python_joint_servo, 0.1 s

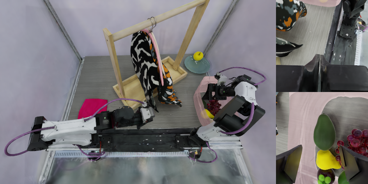R joints -42 91 68 -59 -32 -43, 258 -439 118, 45 32 -83, 15 -95 -28, 76. L joints -77 61 44 -4 -1 0, 83 -41 220, 22 -91 -36, -97 -23 0, 0. Camera -113 16 852, 50 2 -87, -1 -100 -2
right.servo_j([-0.732, 1.582, 1.184, -1.025, -0.566, -0.758])
right.gripper.move(0.076)
left.servo_j([-1.341, 1.060, 0.767, -0.078, -0.010, 0.006])
left.gripper.move(0.000)

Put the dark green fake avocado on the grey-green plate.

right.servo_j([-0.701, 1.582, 0.980, -0.746, -0.542, -0.706])
right.gripper.move(0.075)
